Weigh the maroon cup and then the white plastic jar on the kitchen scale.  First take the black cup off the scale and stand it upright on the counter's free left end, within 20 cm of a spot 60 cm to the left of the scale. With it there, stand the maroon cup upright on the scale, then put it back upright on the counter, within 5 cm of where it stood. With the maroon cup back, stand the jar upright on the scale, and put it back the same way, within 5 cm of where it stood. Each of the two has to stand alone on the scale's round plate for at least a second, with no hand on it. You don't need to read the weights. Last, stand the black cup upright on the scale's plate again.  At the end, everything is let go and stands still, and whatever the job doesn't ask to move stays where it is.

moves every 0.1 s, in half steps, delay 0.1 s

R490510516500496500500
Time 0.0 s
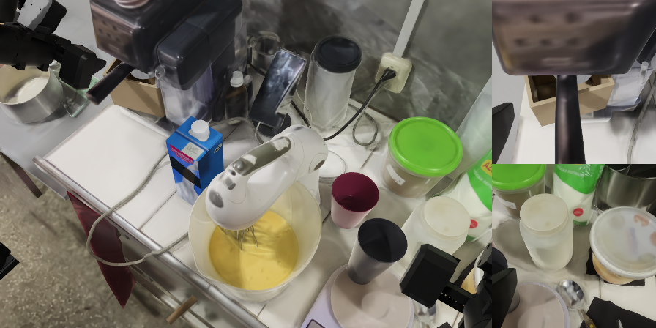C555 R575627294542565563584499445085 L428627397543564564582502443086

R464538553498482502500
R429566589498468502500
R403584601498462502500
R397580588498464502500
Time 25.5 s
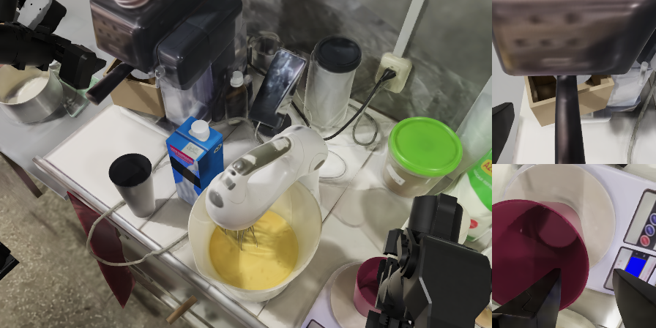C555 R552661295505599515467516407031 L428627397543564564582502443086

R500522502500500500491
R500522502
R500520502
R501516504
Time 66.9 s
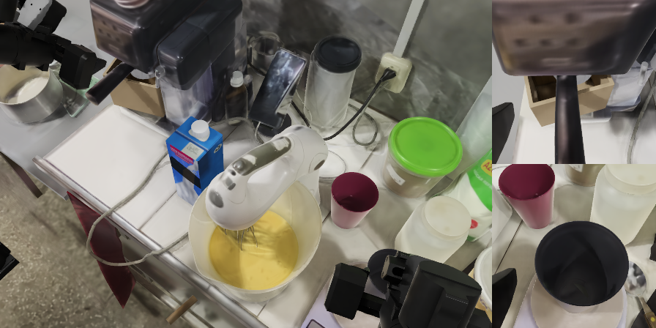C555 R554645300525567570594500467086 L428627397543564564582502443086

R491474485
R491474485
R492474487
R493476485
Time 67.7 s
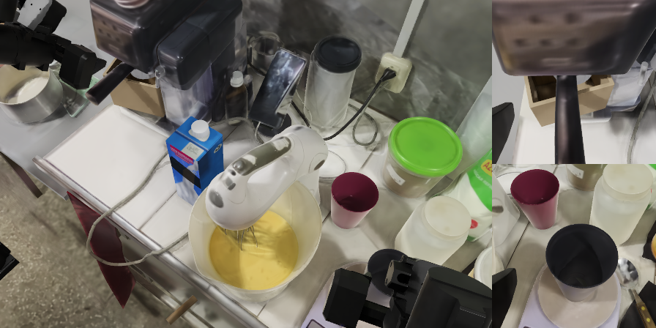C555 R551636295525567570594500467086 L428627397543564564582502443086

hold
hold
hold
hold
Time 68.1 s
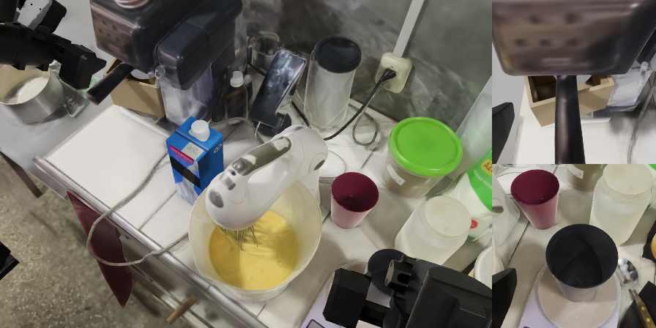C555 R551636295525567570594500467086 L428627397543564564582502443086

hold
hold
hold
hold
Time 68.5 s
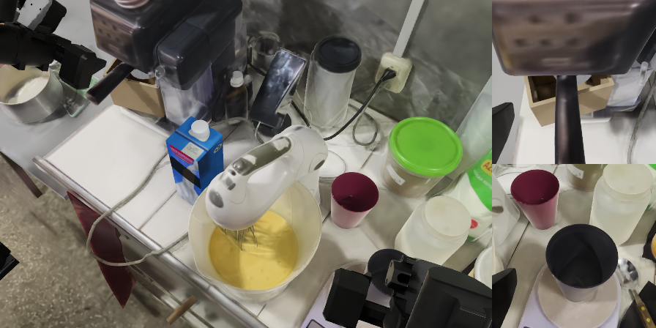C555 R551636295525567570594500467086 L428627397543564564582502443086

hold
hold
hold
hold
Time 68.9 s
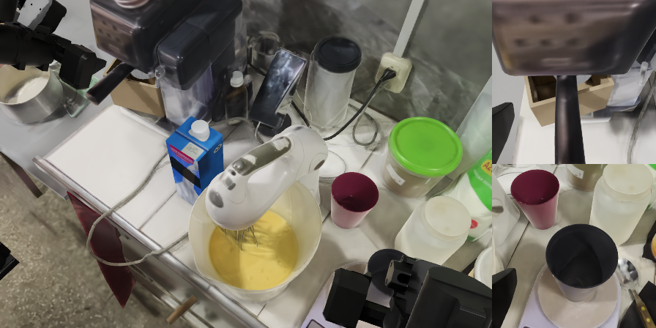C555 R551636295525567570594500467086 L428627397543564564582502443086

done
